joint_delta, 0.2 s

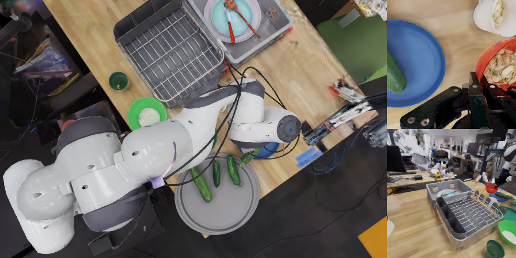R joints 2 36 -8 -97 25 131 -23, 672 -10 149, 1 25 -97, 1 97 25, 5. Camera 438 -36 1140, 3 6 -100, 90 -43 0

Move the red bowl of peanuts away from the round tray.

R498644514666500480528495
